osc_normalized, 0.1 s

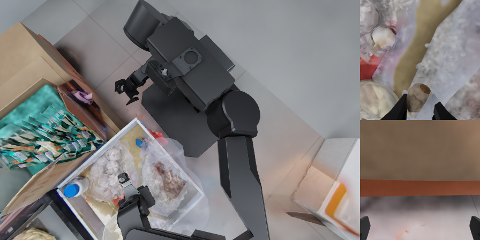R 360 -268 -191, 83 -9 -56, -1 -99 16, 99. L 508 202 122, 2 -14 -99, -98 20 -5, 24. Base. Camera 288 168 801, -10 -11 -99, -76 65 0

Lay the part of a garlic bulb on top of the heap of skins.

[0.000, 0.000, 0.000, 0.000, 0.000, 0.000, -0.99, -0.054, 0.035, 0.013, -0.029, -0.004, 0.015, 0.63, 0.000, 0.000, 0.002]
